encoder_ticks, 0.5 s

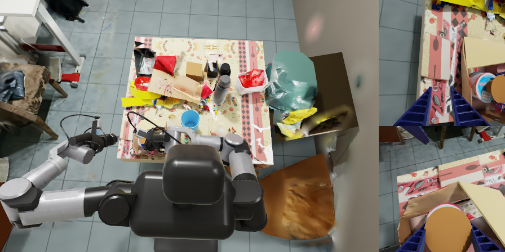R joints -62 -12 67 -94 -40 56 -74, 303 230 76, 19 67 -72, 96 -27 0, 59. L joints 61 97 30 -124 87 18 63, 306 372 111, 51 -24 -82, 5 -95 31, 29. Camera 13 -11 1206, 31 0 -95, 3 -100 1
1344,1915,2811,983,1591,2686,1203,59,2739,3155,2385,635,3033,2253,2770,29

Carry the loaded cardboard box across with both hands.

1319,1856,2804,884,1573,2740,1285,69,2739,3155,2385,635,3033,2253,2770,28
